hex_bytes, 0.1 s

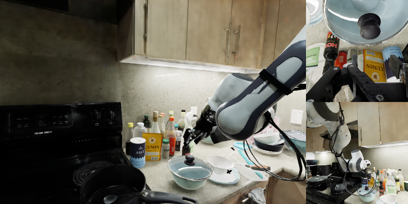R 174 246 625, -27 81 51, -88 0 -47, 56. Camera 442, 0 11 99, 100 -3 0

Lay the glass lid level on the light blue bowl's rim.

7E98027C78008008005D3
